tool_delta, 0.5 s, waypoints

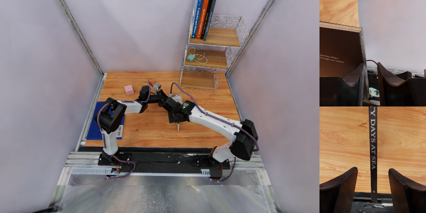R 100 729 339, 1 88 48, 99 -7 12, 48. L 74 708 452, 97 16 19, 16 -99 1, 15. Camera 864, -1 86 51, 100 1 0

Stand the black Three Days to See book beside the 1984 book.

R495502514499498497452 L498486504505500496501
